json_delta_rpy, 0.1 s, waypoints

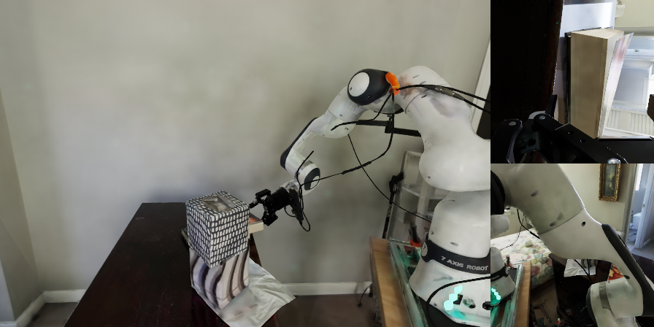R 566 -179 55, 58 73 -35, 23 26 94, 88. Camera 290 671 522, 33 -90 -27, -93 -36 5

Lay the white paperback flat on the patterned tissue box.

{"arm": {"position": {"x": 10.2, "y": 8.3, "z": -1.4}, "rotation": {"roll": -0.7, "pitch": -0.2, "yaw": -1.0}}}
